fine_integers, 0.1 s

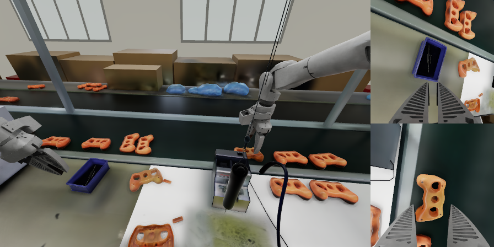R 462 -317 76, 7 -3 -100, 99 8 7, 81. L 256 477 139, 10 -41 -91, 12 -90 42, 19. Base. Camera -116 27 579, 84 -1 -54, -1 -100 0
46209,-31673,7596,20866,22506,347,8084,25628,47708,13851,27056,1960,1062,1905,0,0,0

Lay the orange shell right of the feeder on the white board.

46496,-31557,6879,21000,22208,219,8154,25628,47715,13852,27060,1961,1064,2052,3,-1,-6
